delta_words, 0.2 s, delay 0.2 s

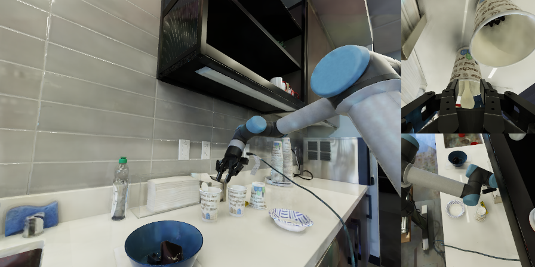R 106 136 716, -41 79 -47, 76 0 -65, 33. Camera 288, 0 -8 100, 100 -5 0

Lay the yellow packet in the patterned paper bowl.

R right 100 down 16 away 92 tipaway 21 ccw 2 tipright 17 open 13
